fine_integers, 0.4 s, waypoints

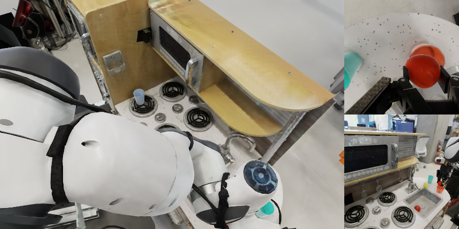R 572 -343 140, 2 -1 -100, -91 42 -2, 44. Camera 329 -398 912, 30 51 -81, 86 -51 0
57203,-34339,14001,-16876,26338,-264,4373

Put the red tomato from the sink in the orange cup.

56963,-34078,11960,-16521,26796,-38,343
